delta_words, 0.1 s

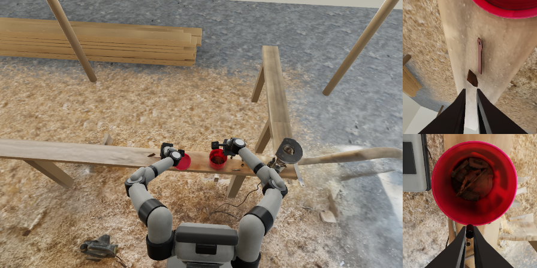R 175 1213 625, -15 99 0, 3 0 100, 8. L -213 1268 654, -40 86 30, -5 31 -95, 12. Camera 1357, 2 85 53, 100 -2 0

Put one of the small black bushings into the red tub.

R left 37 up 24 away 4 tipright 3 close 8 L right 0 open 1
